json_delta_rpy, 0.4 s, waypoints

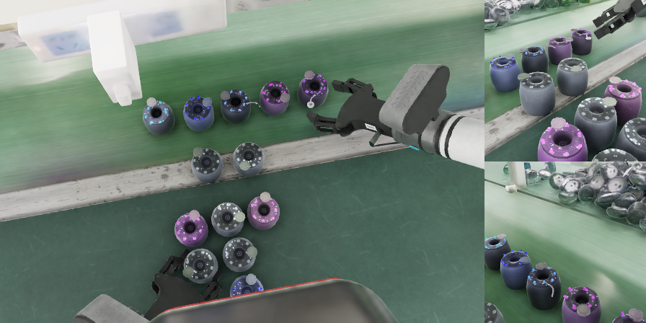R 402 -186 65, 60 53 -60, 67 -75 0, 64. L 182 64 35, 61 -54 -58, -67 -74 -1, 51. Camera 118 8 783, 28 -5 -96, -18 -98 0

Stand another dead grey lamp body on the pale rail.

{"right": {"position": {"x": -35.6, "y": 16.4, "z": 15.5}, "rotation": {"roll": -0.9, "pitch": 1.3, "yaw": 5.7}, "grip": 1.00}, "left": {"position": {"x": -9.1, "y": 21.2, "z": 46.9}, "rotation": {"roll": -0.1, "pitch": 0.6, "yaw": 0.0}, "grip": 0.64}}
